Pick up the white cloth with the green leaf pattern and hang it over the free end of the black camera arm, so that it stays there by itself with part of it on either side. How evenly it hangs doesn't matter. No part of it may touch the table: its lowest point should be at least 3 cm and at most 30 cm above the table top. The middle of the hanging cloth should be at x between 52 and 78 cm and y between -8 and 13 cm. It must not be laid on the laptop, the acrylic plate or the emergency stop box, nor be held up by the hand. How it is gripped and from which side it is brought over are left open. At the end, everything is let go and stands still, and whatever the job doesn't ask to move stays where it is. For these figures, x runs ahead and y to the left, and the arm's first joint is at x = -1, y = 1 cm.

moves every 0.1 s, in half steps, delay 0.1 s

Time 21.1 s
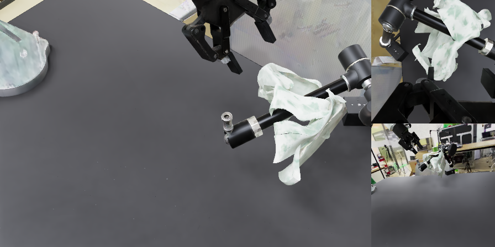C551 R525633391549585480428526435063e424539315

R511488496497498493500
R516496496495498493500
R514498497495498493500
R515496499497498493500
R513496499498498494500
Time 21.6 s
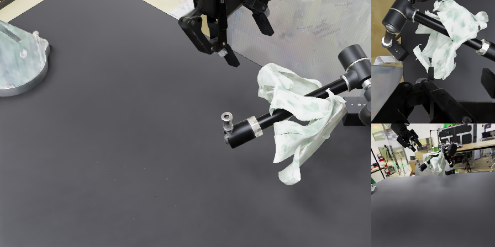C551 R526632390550584480429526435063e423538314

R509498501
R505500502
R504502505
R504504505
R504504505
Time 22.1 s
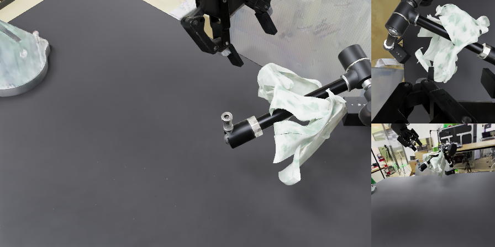C551 R526632390551583479430527434063e423538314

R504502505
R503500503
hold
hold
hold
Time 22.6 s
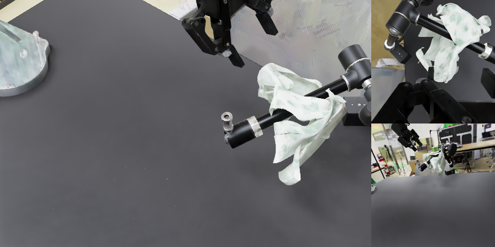C551 R527632390552583480430528434063e423538314

hold
hold
hold
hold
hold
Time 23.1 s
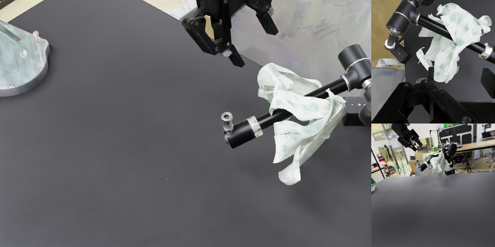C551 R527632390552583480430528434063e423538314

hold
hold
hold
hold
hold
